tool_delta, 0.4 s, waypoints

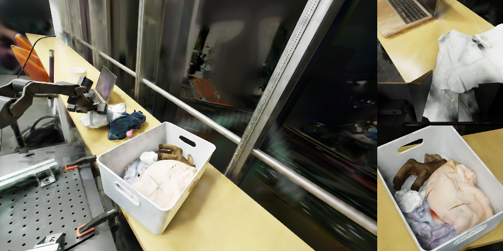R -448 481 790, 2 77 64, 99 -8 6, 50. Camera 545, 11 48 87, 98 -22 0

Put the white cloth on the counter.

R500501500500500500521
